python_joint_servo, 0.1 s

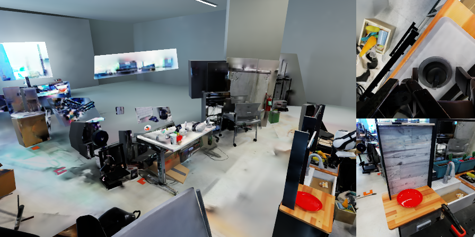R joints -37 74 -4 -69 5 143 7, 536 -455 30, -1 0 -100, 76 65 -1, 54. Camera 553 1550 992, 65 -69 -33, -73 -69 0
arm.servo_j([-0.650, 1.295, -0.065, -1.202, 0.087, 2.493, 0.129])
arm.gripper.move(0.054)

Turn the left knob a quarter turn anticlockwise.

arm.servo_j([-0.657, 1.305, -0.062, -1.186, 0.089, 2.489, 0.124])
